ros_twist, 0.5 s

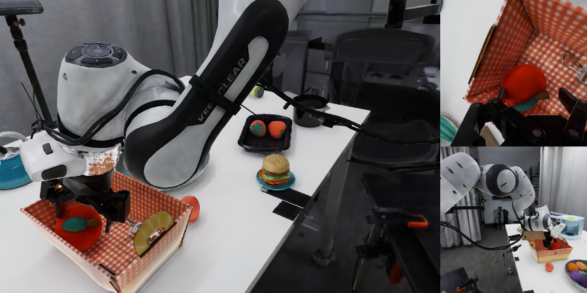R 780 11 61, 35 -10 -93, -94 -5 -34, 88. Camera 464 398 458, 12 -86 -49, -99 -13 -3

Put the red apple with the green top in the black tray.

twist: {linear: {x: 0.009, y: -0.003, z: -0.023}, angular: {x: 0.00, y: 0.00, z: 0.00}}
gripper: {position: 0.088}
